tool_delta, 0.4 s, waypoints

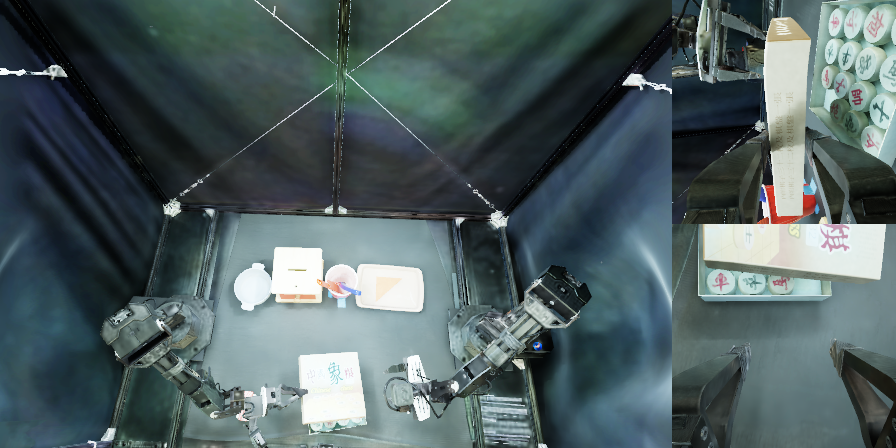R 165 1121 54, -65 76 5, -14 -18 97, 61. L -71 1105 35, 97 24 10, -23 97 -12, 25. Camera 1229, 1 90 44, 100 -2 0

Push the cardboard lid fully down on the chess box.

R495499515512502508501 L504504500499501501489
